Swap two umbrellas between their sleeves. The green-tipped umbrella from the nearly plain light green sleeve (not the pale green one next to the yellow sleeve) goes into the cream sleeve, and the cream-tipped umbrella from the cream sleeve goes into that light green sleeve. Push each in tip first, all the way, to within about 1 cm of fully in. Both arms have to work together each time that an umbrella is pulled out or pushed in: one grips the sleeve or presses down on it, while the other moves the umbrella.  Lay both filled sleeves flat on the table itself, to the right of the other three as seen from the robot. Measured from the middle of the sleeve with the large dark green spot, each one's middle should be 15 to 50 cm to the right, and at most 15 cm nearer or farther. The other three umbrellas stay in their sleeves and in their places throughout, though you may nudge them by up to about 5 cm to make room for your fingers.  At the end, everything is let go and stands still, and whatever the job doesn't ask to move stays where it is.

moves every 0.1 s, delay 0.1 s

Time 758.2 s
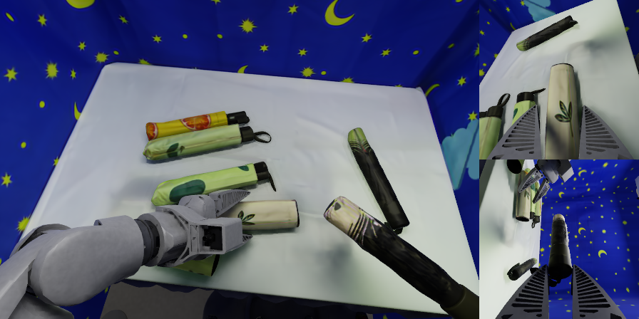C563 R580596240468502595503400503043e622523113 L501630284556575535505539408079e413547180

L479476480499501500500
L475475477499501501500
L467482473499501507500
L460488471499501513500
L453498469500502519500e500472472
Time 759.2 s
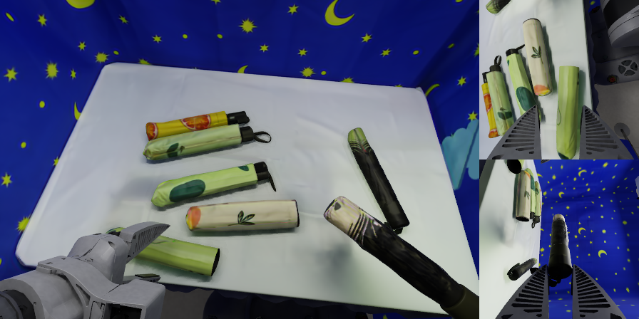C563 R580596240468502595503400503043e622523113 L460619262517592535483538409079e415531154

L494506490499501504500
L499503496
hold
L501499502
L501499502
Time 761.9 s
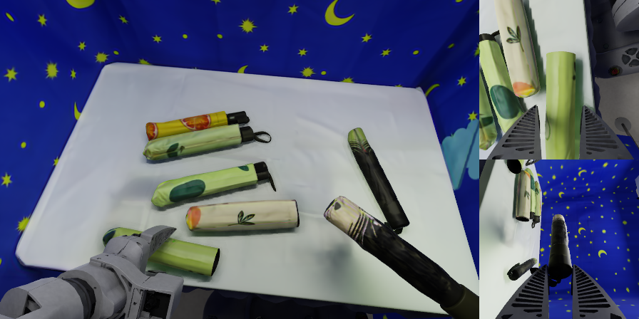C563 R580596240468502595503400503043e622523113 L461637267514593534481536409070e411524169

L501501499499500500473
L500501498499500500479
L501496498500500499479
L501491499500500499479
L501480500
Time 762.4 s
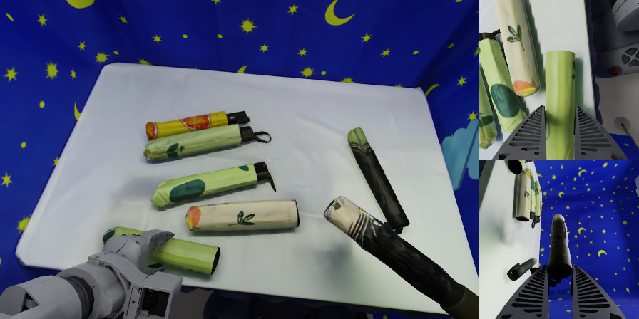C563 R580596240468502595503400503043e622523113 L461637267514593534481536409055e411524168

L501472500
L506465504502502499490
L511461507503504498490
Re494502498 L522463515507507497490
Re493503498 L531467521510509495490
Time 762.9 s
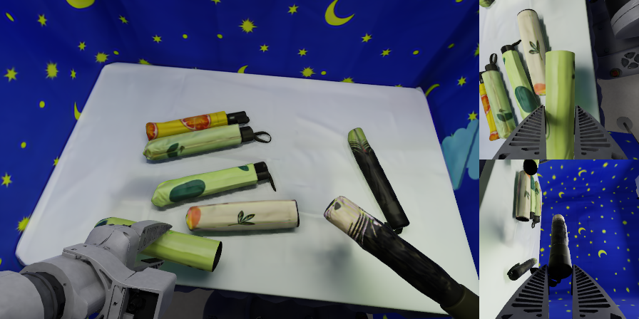C563 R580596240468502595503400503043e622523113 L464621268517592536479539410055e412524164

L542470529514512493490
L548472534517514492490
R499499499501499500490 L551474534517515491490
R500498498 L550474536518515491490
R500496498 L550474535518515492490
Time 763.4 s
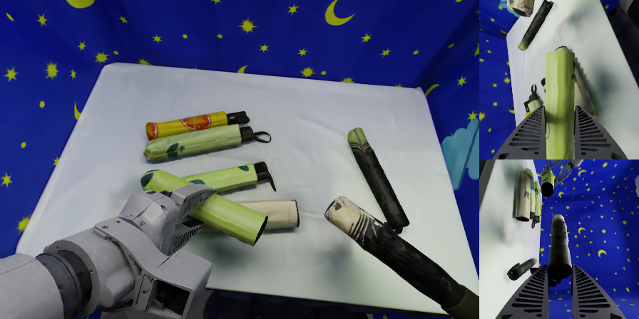C563 R581596240467501595503400502043e620523113 L488606286540574554467566433054e412525168

R500495497501500501490e493498498 L550474534517516492490
R499496498e492499497 L543477529514514493490
R500498499 L537480525512511494490
L526486517509508496490
L517491510506505498490
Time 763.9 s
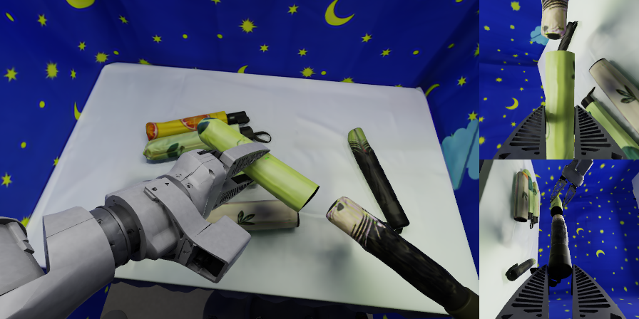C563 R580594239467500595504400502043e619523112 L507597298559556558465582456054e411525180

L509496505503502500490e500504506
L504498502e500505501
L500494504
L499498502
L499499501
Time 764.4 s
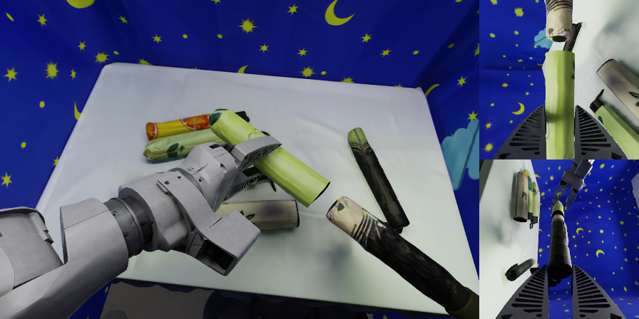C563 R580594239467500595504400501043e619523112 L510596300561554558464584460054e411525183

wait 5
R498500502
R497500504
R492500508
R488500512
R488499515
R488498516
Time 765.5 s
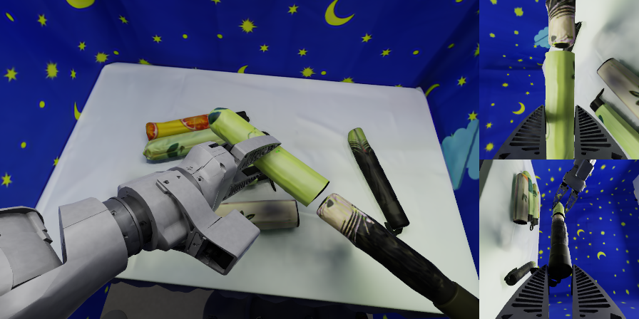C563 R576595242467501594504400502043e618525112 L510596300561554559464584460054e411525183

R491498512
R494498509
R497500506
R500499504
R501500502
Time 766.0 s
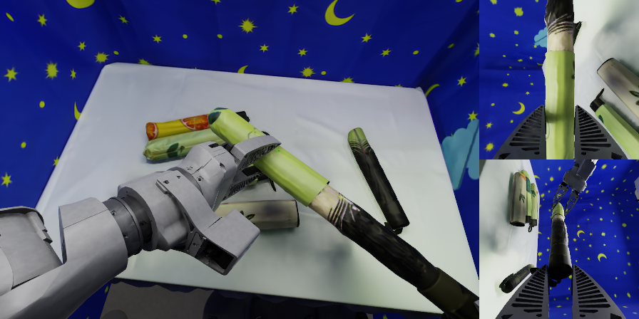C563 R573594245467500594504400501043e616529112 L510596300561554559464584460054e411525183

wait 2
R496500505 L502500498
R492500509 L505500496
R483498518 L509500491
R476499524 L513501487
R473498528 L518501482e500512494
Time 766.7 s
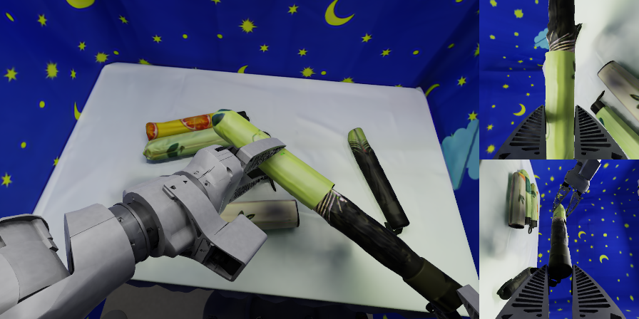C563 R566595251467501594504400502043e613534112 L513595298560554559464584461054e411526182

R473498530 L521501480e500514494
R474496531 L521495483
R474496530 L522497482
R478497524 L520500482
R484498519 L518501483e500510499
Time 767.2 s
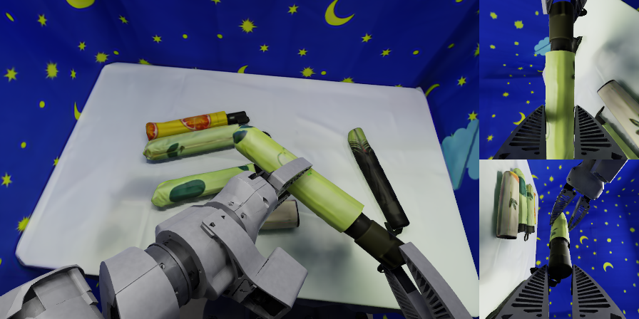C563 R553595263467501594504400502043e606547114 L522595289560554559464584460054e411529181

R491499512 L513501488e501512498
R495499507 L508496496
R497500502 L503498498
hold
hold
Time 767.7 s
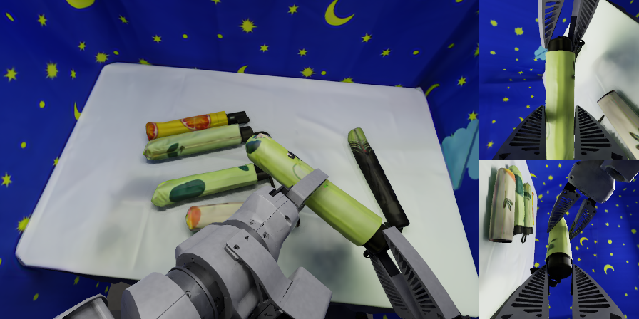C563 R550594267467500595504400501043e602552115 L527595285560554559464584460054e411532181

hold
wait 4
L501500499500501499535
L500500498500501499535
L496497497500500500526
L491494497
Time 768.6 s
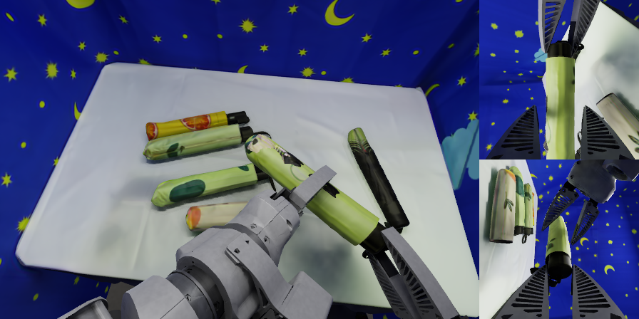C563 R549595267467500595504400502043e602552116 L527595284561553559464584460087e411534177

R503505505500501501490 L486491489e504517464
R505510509499503501490 L480488484499499499500e507518453
R509523518498506500490 L473492486495496498500
R514532526498509499490 L469502484490494497500
R518541532497511498490 L465515490485491497500
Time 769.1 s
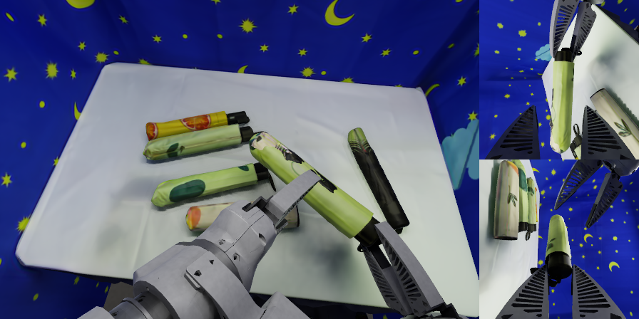C563 R551601271472502596504400504043e598557118 L518591278560555558466583456087e414538163

R518544534496512498490 L463526496481489496500
R515542528495509497490 L460533502479486496500
R511538521495507497490 L460535504478485496500
R507530512494505499490 L460535504478485496495
R504524506493503502490 L460535505478486496495
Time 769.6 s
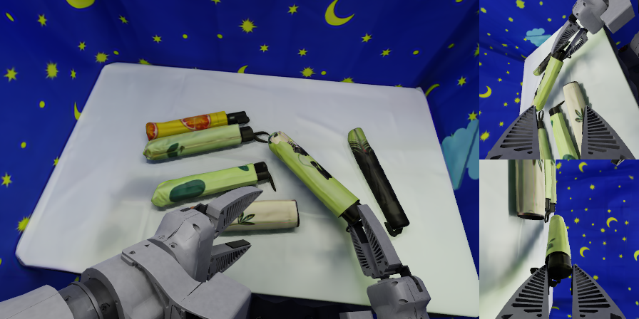C563 R557623283487512598501401512043e585569126 L501605275554569548486563424086e415537159

R502517502492503509490 L465532504480488496500
R501514501491505515490 L469527504484489497500
R501509502490506519490 L478518503489492498500
R500508501488506522490 L485511503493495498500
R500508499488506524490 L492505502496498499500
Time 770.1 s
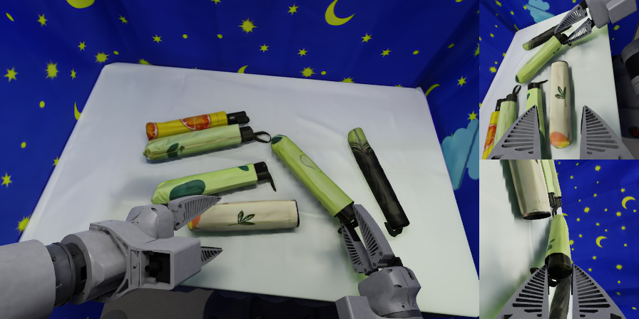C563 R557631285490527596527408529043e580569128 L487618276552578535505539408082e413536166

R500509499488506524490 L496502501
R501509499489505524490e497499501
R501509499489505524490e500502502
R501508500489505524490
R501507501490505524490
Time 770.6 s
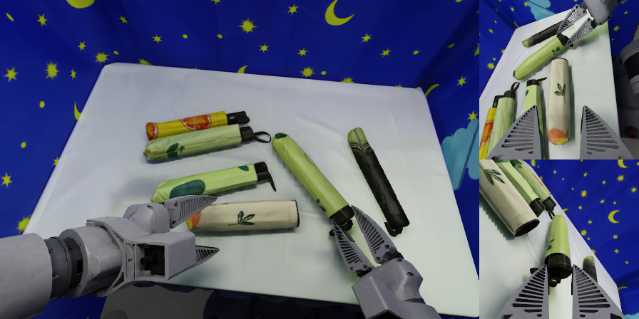C563 R556634285484540590562433541043e577568128 L486619276552578535505538407082e412536167

R501507501490505524490
R501507501490504524490e503510507
R502505501491504521490e508512507
R502504502493503518490
R501503501495502513490
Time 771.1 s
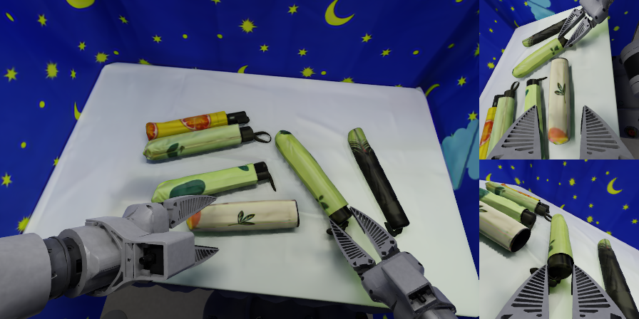C563 R555638285472547584585471545043e576571131 L486619276552578535506537407082e412536167

R501501501497501508490
R501500500498500504490e509505501
Re510504499
hold
hold
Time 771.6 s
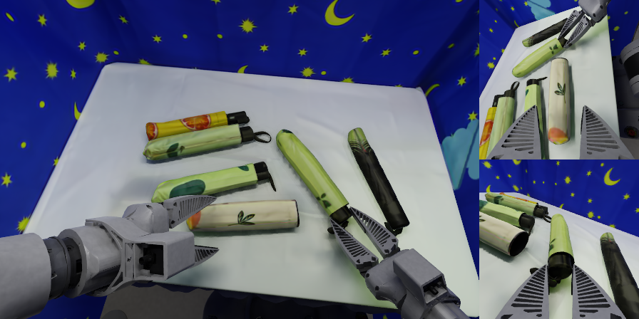C563 R556638285468548582587482545043e577574133 L486619276552578535506537407082e412536167

hold
hold
hold
hold
R500500500500500500523
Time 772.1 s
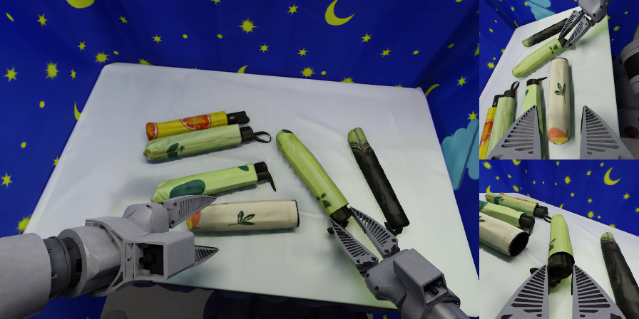C563 R556638285468548582588482545043e577574133 L486619276552578535506537407082e412536167

R500499500500500500523
R501495498500500500519
R501492495e509497493
R502485490e510491488
R503478487
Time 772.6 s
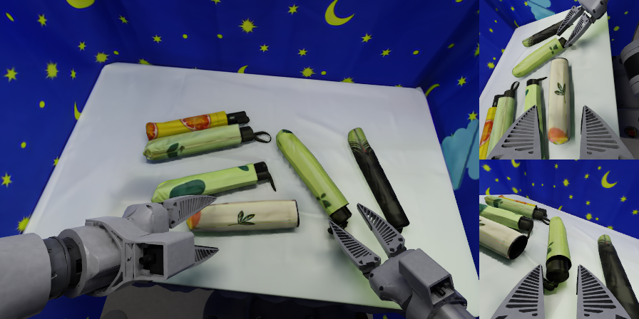C563 R557634285468547582588482544063e579571131 L486619276552578535506537407082e412536167

R513476485499503502500
R522477483498506503500
R537487484496510506500
R547494485495514508500e495482489
R548501488496514508500e497487493
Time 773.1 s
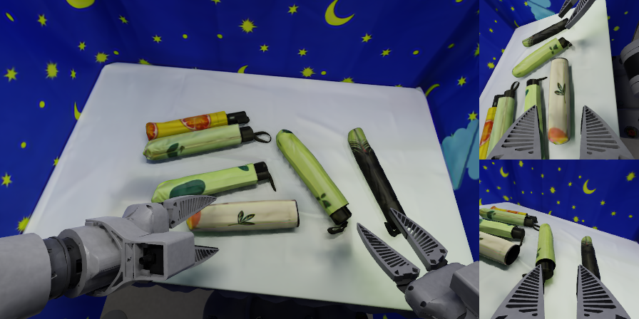C563 R569624280474547584593489535063e578564125 L486619276552578535506537407082e412536167

R545505490496513507500
R532505493497510505500
R522503496498507504500e505499497
R511502497499503502500e511501496
R502502497
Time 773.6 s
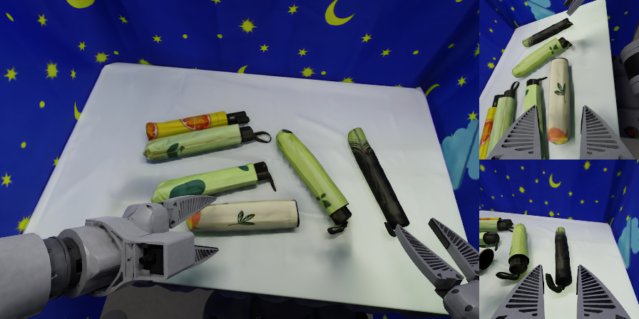C563 R586624277484549586598500518063e576561124 L486619276552578535506537407082e412536167

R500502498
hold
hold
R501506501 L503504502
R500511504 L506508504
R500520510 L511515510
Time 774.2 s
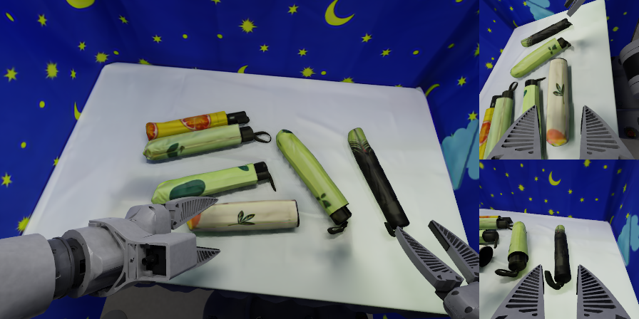C563 R586626277484550585598500518063e578562124 L487620276552578534505537407082e412536169

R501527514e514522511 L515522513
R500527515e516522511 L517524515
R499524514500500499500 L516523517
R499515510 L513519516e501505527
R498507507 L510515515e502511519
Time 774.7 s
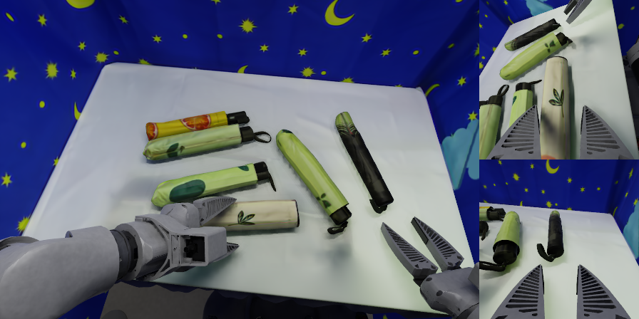C563 R586639282485550585599500517063e582570128 L497634279553579532505535406082e411535182

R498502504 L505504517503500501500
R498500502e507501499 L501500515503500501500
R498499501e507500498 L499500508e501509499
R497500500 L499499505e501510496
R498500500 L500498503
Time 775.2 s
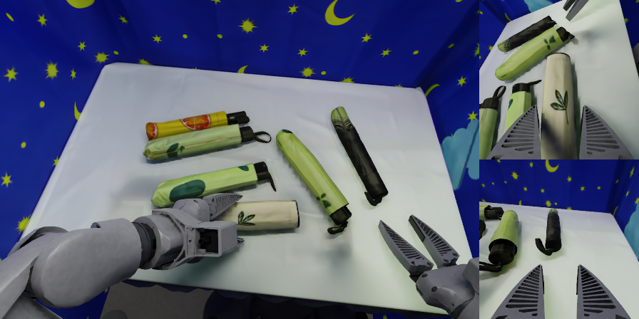C563 R586640283486550585599499517063e584572129 L499636283552578534505537407082e412539186

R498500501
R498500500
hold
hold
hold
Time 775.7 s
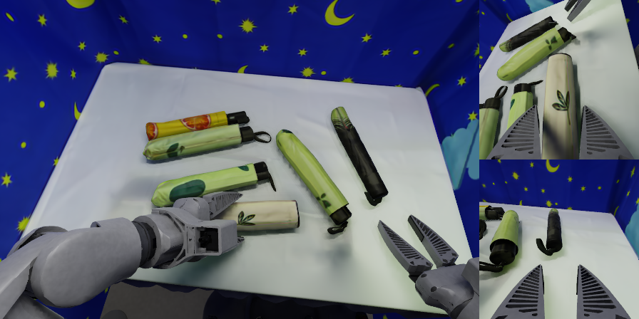C563 R586640283485550585599499517063e584571129 L499636284552578534505537407082e412540186

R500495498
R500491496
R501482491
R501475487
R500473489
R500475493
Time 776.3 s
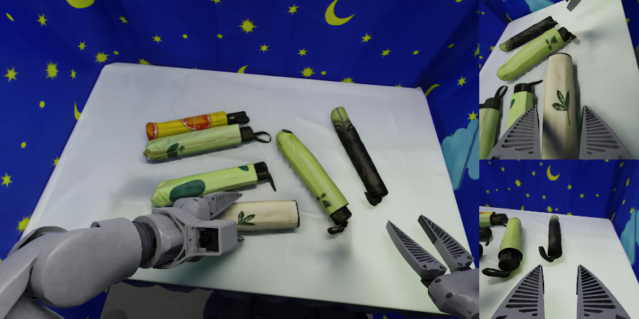C563 R586631281485549586599499517063e584568126 L499636284552578534505537407082e412540186

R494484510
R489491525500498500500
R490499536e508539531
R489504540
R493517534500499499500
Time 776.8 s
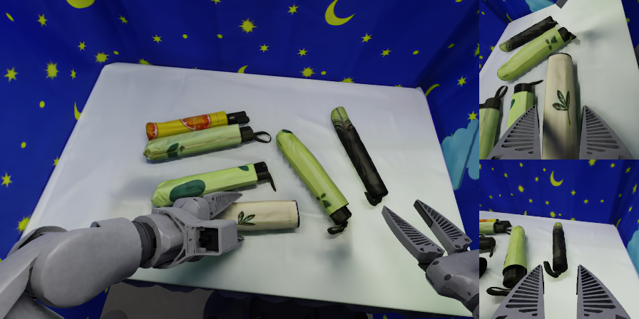C563 R580627291483550585598501519063e585576133 L499636284552578534505537407082e412540186

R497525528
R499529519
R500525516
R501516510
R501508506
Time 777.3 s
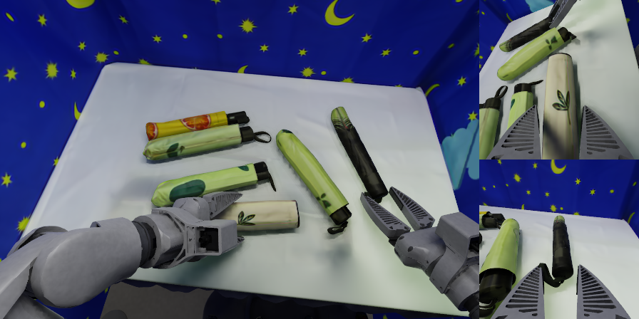C563 R578638299483550585598500520063e585585143 L499636284552578534505537407082e412540186

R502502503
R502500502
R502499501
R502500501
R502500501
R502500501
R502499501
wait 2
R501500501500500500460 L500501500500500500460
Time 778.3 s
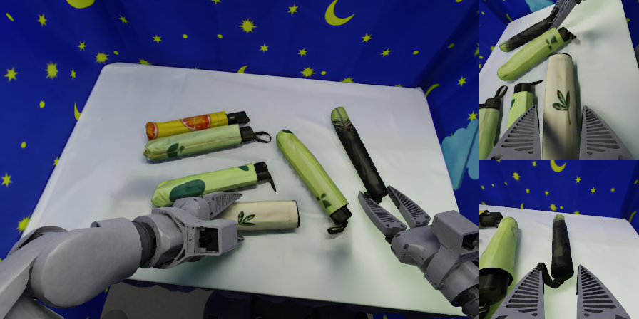C563 R578640300483550585598500520063e585585144 L499636284552578534505537407082e412540186

R501500501500500500460 L500501500500500500460
R501501500500500500474 L500501500500500500471e501509496
R500501500500500500480 L500501500500500500479e501509496
R500501500500500497480 L501495500500499499479
R501500500501499494480 L501491500500500500479
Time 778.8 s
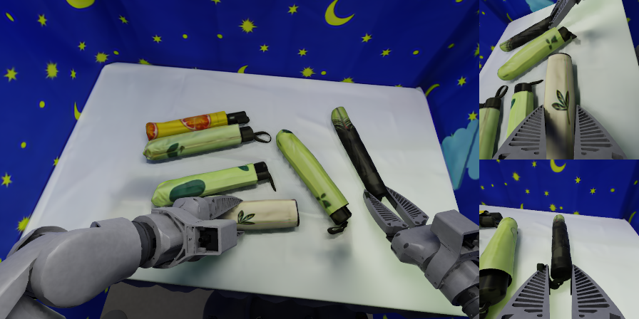C563 R579640301483550585598499520040e586585144 L498635284552578535505538408055e412542184

R501498500501498487490 L501480499
R501497500502498482490 L500470499e501507489
R501496499502498478490 L502467501501502499490e501509490
R501496500503497474490 L502464508503504498490
R501495500503496473490 L503470516507510497490
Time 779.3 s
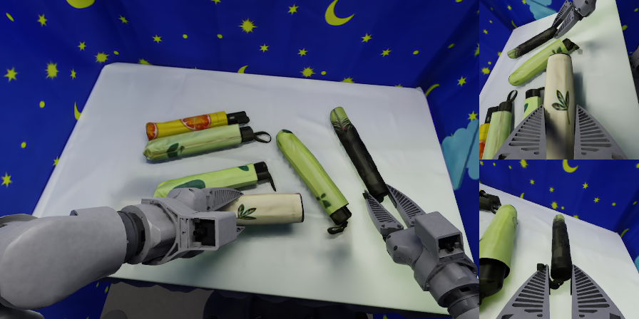C563 R579638301495549587593471522040e589585143 L499624284553578534503538408055e412542183

R501494501503496473490 L504478522510515496490
R501494501504496473490 L504485528512520496490
R502494501504495473490 L503488533514522496490
R502493501504495473490 L501484540517522495490e507520542
R501493501504495473490 L501479544518522494490e513532547
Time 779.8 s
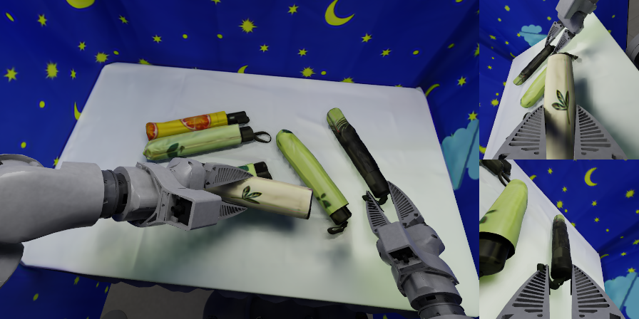C563 R580635300512540591564427524040e598588145 L501618295570567526477555420055e414543197

R501493502504495474490 L505478544518523494490
R501492502504495474490 L505477545518522495490
R501491502505495473490 L509480537515519495490
R501491502505495474490 L511483529513516495490e524498556
R501487502506495478490 L510487518509510497490e514489539
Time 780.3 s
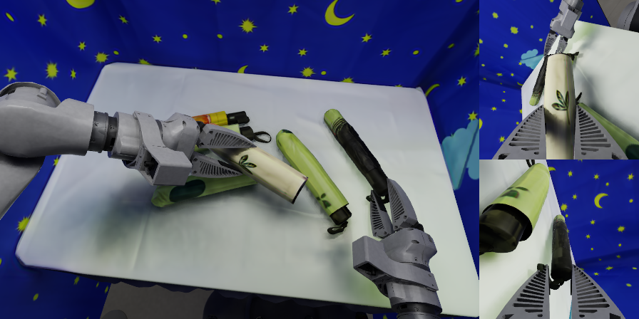C563 R580632301519525595522405520039e604590150 L503614309582556512458573446055e422554220

R501482501507496482490 L505486515507505499490
R499476495508496489490e507494492 L504494506503503499490
R499471489509495494490e510489484 L504499501
R497473471507491498490 L503501499e498487506
R496477458506488500490 L503502498e497485506
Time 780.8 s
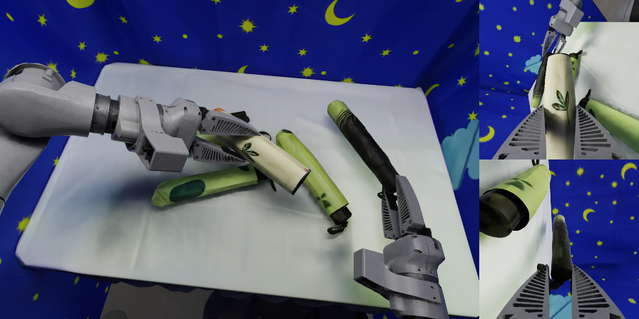C563 R581621298515510598505401509039e610587148 L504611313584553512458577451055e424552229

R495486443503484501490 L498496503
R494490433502482500490 L502498501
R492492428501481499490 L502502498
R492493427500480499490 L501502499
R491494434499482500490 Le498489504
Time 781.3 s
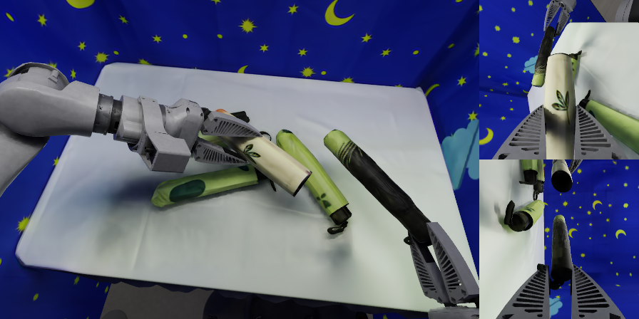C563 R581613270489502599503400502039e635564135 L504611313584554512457577452055e424549230

R491495440499484500490 Le498489503
R493497457499489500490e517464498 L497496503
R495500470499492500490e506476495
R496499484499496501490 L501502498
R496499492
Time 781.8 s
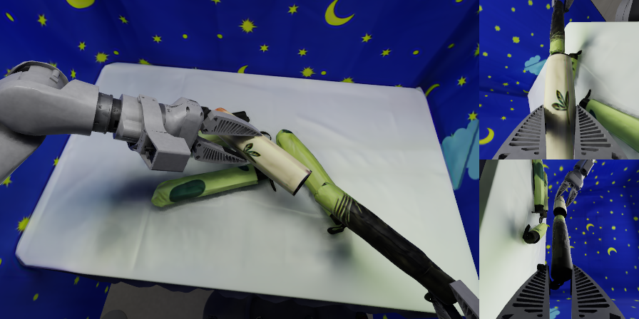C563 R580611250470502595502400503039e648544135 L504611313583554512457577453055e423546231

R497498498
R497497499
R498497499
R498497499
R498498499
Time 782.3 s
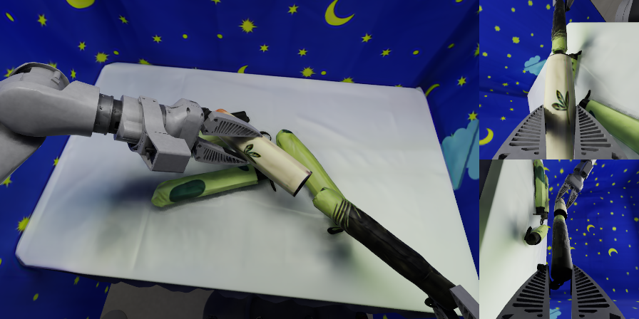C563 R580611249469503595503400504039e649543135 L504611313584554512457577452055e423546231

R498498500
R499499500
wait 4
R499500500
R497499501500500499490
R494499504
R493499508499501499490e490504492
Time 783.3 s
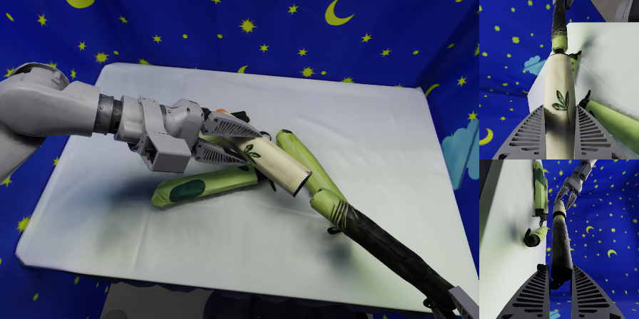C563 R578610249468503595503400504039e648543135 L504611313584554512457577452055e423546231

R491499511e488507491
R490499513
R489500513
R490499513
R493499510
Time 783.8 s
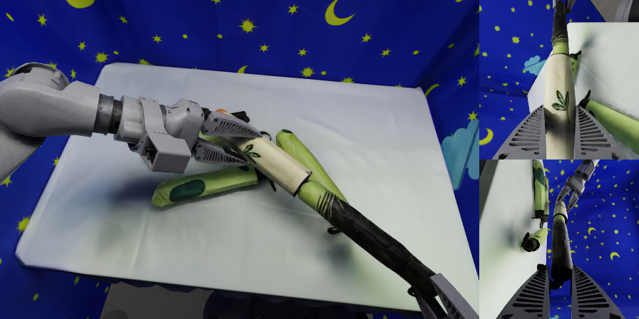C563 R572610254469504595502400505039e644547132 L504611313584554512457577452055e423546231

R496499507
R499499504
R501500502
hold
hold
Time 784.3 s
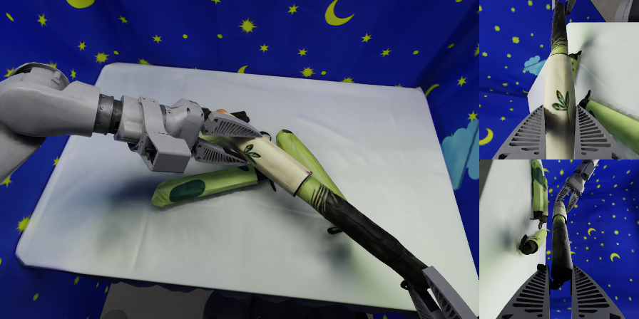C563 R571610255469503595502400504039e643549132 L504611313584554512457577452055e423546230

hold
R498501503 L503500497
R495501506 L506500494
R489499512 L512500488
R485499517 L517501483
R482498521 L523502476
R481498522 L527502473
